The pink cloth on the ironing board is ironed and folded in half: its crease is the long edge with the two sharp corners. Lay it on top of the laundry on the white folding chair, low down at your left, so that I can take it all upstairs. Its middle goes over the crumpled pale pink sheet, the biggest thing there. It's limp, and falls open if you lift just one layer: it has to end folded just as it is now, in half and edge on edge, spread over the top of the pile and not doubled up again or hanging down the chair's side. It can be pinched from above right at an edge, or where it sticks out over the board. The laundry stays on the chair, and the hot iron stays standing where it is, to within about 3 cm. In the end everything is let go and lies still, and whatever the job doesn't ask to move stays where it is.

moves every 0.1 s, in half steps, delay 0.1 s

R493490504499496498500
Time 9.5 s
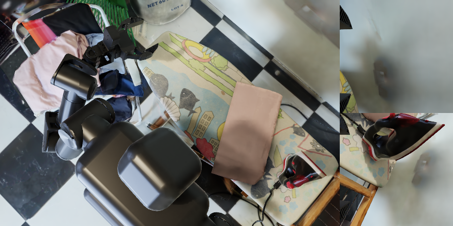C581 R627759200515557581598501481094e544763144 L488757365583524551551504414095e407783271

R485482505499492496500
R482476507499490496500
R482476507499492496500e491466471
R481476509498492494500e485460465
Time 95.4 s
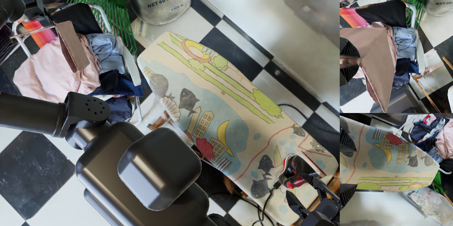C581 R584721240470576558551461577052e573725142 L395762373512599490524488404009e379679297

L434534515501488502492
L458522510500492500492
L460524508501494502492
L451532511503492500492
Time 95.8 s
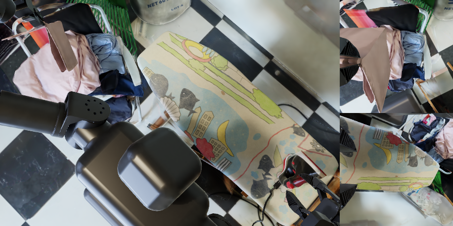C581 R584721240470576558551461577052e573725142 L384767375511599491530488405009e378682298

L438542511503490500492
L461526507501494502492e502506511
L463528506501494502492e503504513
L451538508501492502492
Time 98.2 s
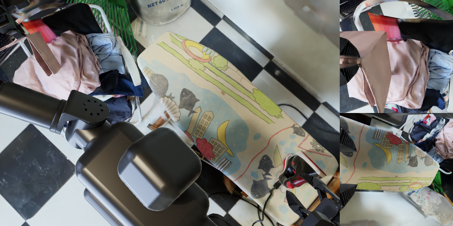C581 R585721240470576558551461577052e573725142 L354799377509600498544494410009e375697307

hold
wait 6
L528494505501500507492
L556490510501498513492
L553490507499502508492
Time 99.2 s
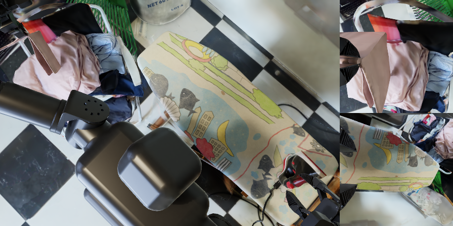C581 R585721240470576558551461577052e573725142 L357798378506600499545497411009e375695307

L552492505499502508492
L558492506499500511492
L553494507500502506492
L553498507498502504492
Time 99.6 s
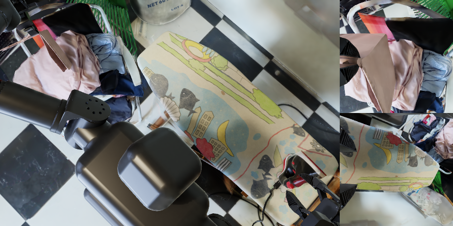C581 R585721240470576558551461577052e573725142 L368797380499600499545499411009e377691308

L559500507498500507492e517486522
L555502505e516488521
L547504502498502504492
L555506505497500505492
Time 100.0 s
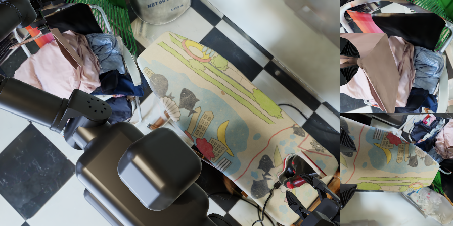C581 R585721240470576558551461577052e573725142 L379796381496600498545500411009e380690311

L561518506
L541528504
L502538499
L478544496
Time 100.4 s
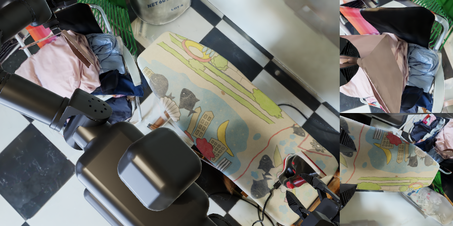C581 R585721240470576558551461577052e573725142 L388801383495600497545500410009e381692315

L452538494
L445528495e504500505
L437518494e504494505
L431514491
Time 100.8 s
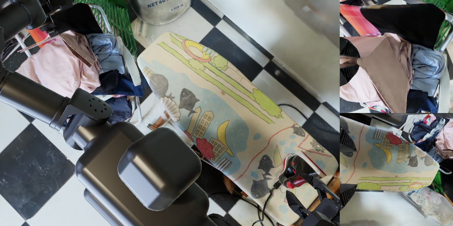C581 R585721240470576558551461577052e573725142 L380807382496600498544500410009e381694317

L430514487
L432516482
L432520477
L435522474
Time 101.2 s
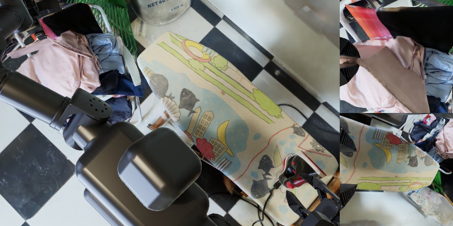C581 R585721240470576558551461577052e573725142 L369810381495600497544500410009e381695316

L438524469
L441524466
L448522458502500499492
L457522450
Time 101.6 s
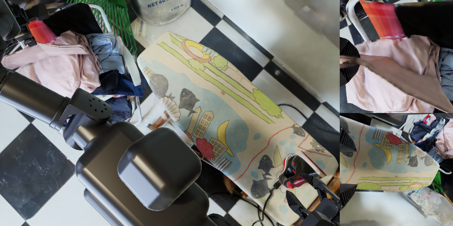C581 R585721240470576558551461577052e573725142 L357815375495600498544500410009e379696315

L466518439500498497492e499484490
L479518436502498496492e501480489
L488520434
L497520442499500498492
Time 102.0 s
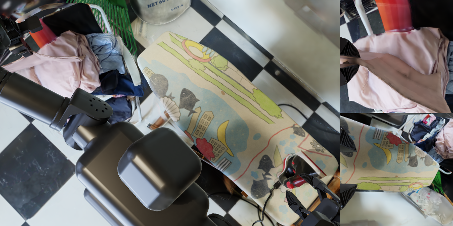C581 R585721240470576558551461577052e573725142 L352819365498600500545501411009e378694312

L506518455
L502510475
L504510480
L506510482
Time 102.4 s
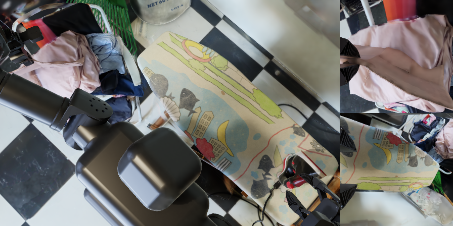C581 R585721240470576558551461577052e573725142 L353822358499600500544501410009e378693311

L509512479499500498492
L507510483
L507508486
L506506489
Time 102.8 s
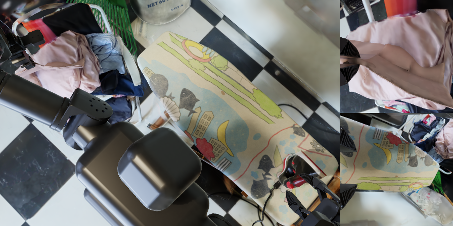C581 R585721240470576558551461577052e573725142 L354824355499600500544500410009e378693310

L506506489
L506506489
L506506489
L505504493
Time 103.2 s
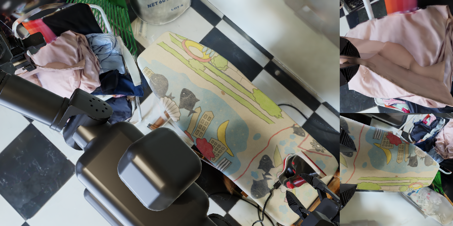C581 R585721240470576558551461577052e573725142 L355825353499600500544500410009e378692310

L503502497
hold
hold
L515524484
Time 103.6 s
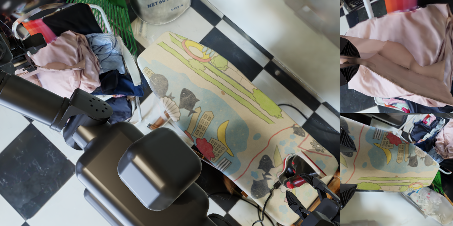C581 R585721240470576558551461577052e573725142 L355825352499600500544500410009e378693310

L528548471
L526538475
L525536481
L522546476
